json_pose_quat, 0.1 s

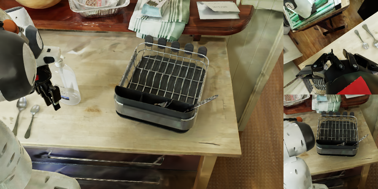R 339 199 185, -17 -26 -95, 25 92 -30, 47. Camera -130 -340 1050, 57 25 -78, 40 -92 0
{"arm": {"position": [0.339, 0.199, 0.185], "rotation": [0.068, -0.140, -0.977, 0.143], "gripper": 0.047}}

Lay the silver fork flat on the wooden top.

{"arm": {"position": [0.362, 0.154, 0.194], "rotation": [0.006, -0.202, -0.966, 0.159], "gripper": 0.046}}
